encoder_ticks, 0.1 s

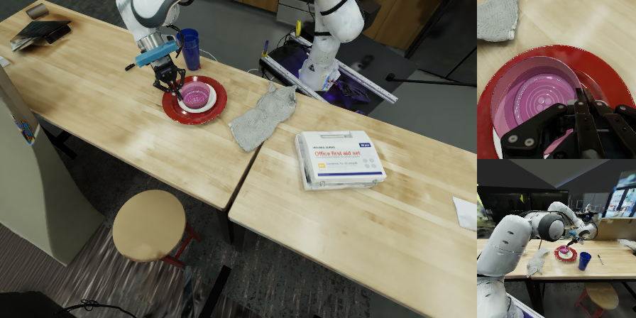R joints -26 35 -3 -82 36 98 72, 634 -175 76, 3 61 -79, 93 -31 -21, 4. Camera 875 428 724, -32 -36 -88, -75 66 1
1754,2449,2018,1112,2460,3161,2870,4

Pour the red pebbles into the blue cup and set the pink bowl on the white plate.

1761,2438,2014,1085,2460,3183,2881,0
